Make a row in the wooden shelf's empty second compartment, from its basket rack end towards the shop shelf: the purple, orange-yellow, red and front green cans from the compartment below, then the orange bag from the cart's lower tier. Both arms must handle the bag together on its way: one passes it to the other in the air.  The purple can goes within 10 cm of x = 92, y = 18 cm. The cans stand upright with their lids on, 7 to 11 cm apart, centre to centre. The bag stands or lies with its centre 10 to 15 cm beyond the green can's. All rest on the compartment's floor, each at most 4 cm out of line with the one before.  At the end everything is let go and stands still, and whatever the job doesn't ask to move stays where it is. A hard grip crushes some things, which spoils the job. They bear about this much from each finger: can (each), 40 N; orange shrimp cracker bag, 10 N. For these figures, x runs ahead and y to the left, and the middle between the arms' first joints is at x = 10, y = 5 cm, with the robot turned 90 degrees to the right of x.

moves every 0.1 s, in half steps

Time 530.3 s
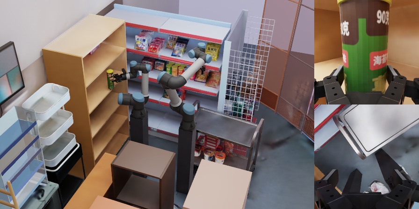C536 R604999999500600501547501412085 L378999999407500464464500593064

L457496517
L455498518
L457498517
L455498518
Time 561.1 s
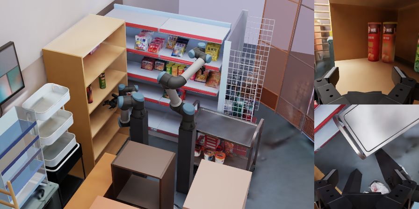C536 R604999999500600501547501412085 L360999999434500425425500566082

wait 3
L481498497
L429500487
L356502469
L276504440
L302502446
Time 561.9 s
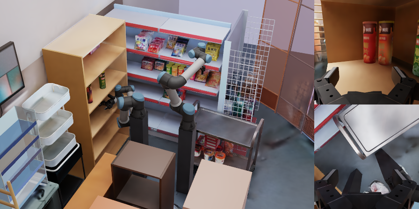C536 R604999999500600501547501412085 L346999999434500425425500566082

L259504415500502500500
L237504384
L286502400
L276500376502504500500
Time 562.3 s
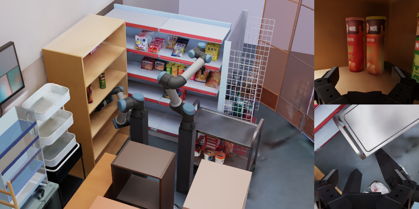C536 R604999999500600501547501412085 L317999999433500426426501567082

L295500371
L328498385
L377496414
L424494445
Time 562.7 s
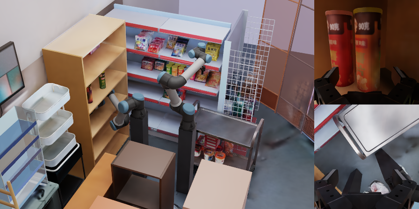C536 R604999999500600501547501412085 L297999999432500427427501568082

L458494472
L479494489
L489494497
L494494500
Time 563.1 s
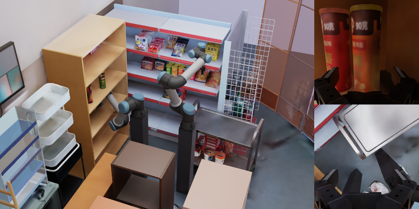C536 R604999999500600501547501412085 L293999999432500427427501568082

L496494501
L499494502
L500496502
hold
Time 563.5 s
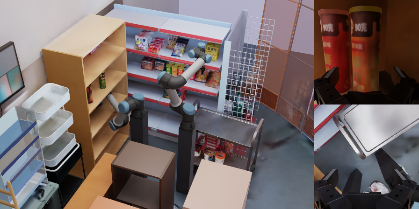C536 R604999999500600501547501412085 L292999999432500427427500568082

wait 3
L494502491
L485502483498496500500
L477502475498494500500
L477500475500494500500
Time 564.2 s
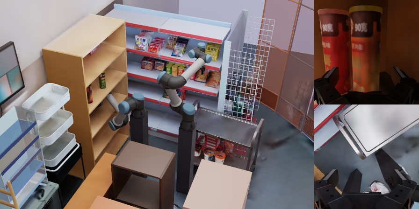C536 R604999999500600501547501412085 L291999999433500426426500567082

L474500472500494500500
L471500468500492500500
L468500465500492500500
L471502466500492500500
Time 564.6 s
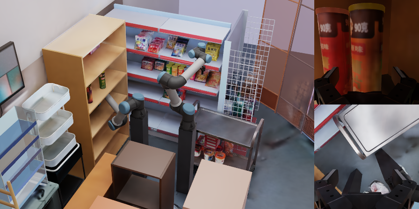C536 R604999999500600501547501412085 L288999999435500424424500565082

L469502467500492500500
L468502465500492500500
L466502465500492500500
L469502467500492500500
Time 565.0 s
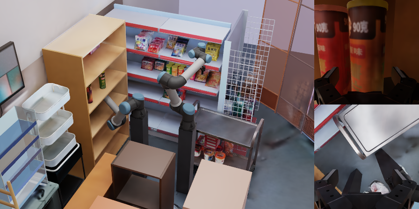C536 R604999999500600501547501412085 L285999999438500422422500562082

L469502467500492500500
L469502467500492500500
L469500467500492500500
L471500468500492500500
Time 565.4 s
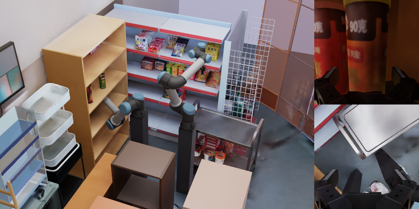C536 R604999999500600501547501412085 L281999999440500420420500560082

L475500475
L480502478
L483502482
L488502486500498500474
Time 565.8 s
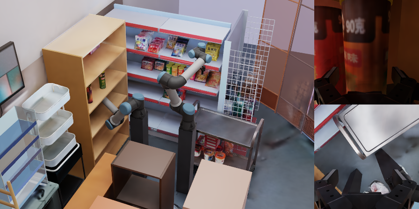C536 R604999999500600501547501412085 L279999999442500418418500558082

L491502490500498500474
L492502494500498500474
L495500495
L495500497500500500482
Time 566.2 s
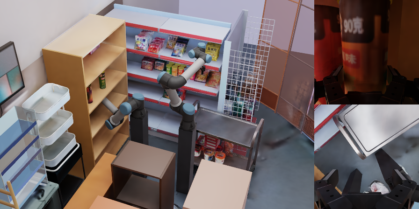C536 R604999999500600501547501412085 L278999999443500418418500557064

L497500497500500500492
L500494500500500500492
L502488501500500500492
L517474518500504500490
L531462533500508500490
L529466534500508500490
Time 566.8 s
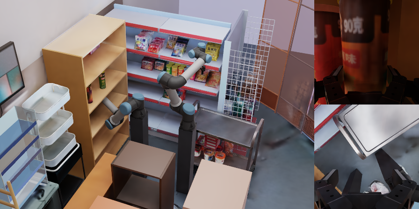C536 R604999999500600501547501412085 L279999999442500419419500558064

L525476527500508500490
L519488516
L512496507
L507500504
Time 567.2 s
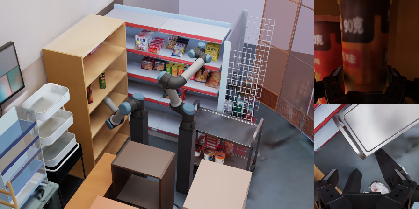C536 R604999999500600501547501412085 L281999999440500420420500560064

L505502503
L504504501
L502504501
hold
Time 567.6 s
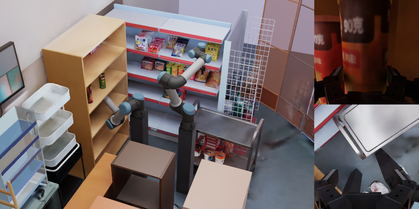C536 R604999999500600501547501412085 L282999999439500421421500561064

hold
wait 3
L507500513
L532500545
L574502595500504500490
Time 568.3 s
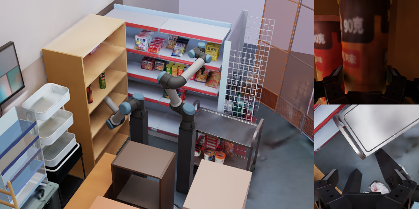C536 R604999999500600501547501412085 L283999999439500421421500561064

L627502649500508500490
L687504696500514500490
L662504665500512500490
L706504682500514500490
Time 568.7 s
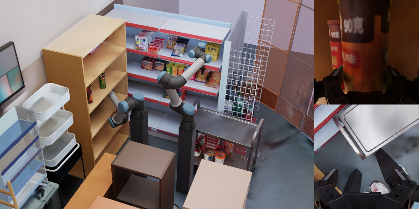C536 R604999999500600501547501412085 L300999999436500423423500564064

L658502631500510500490
L710502648500514502490
L763502655500516502490
L722502625500514502490
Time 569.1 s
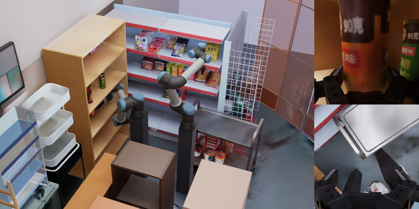C536 R604999999500600501547501412085 L324999999431500427427500569064

L769502623500516500490
L701500583500512500490
L741500576500514500490
L771498565500516500490
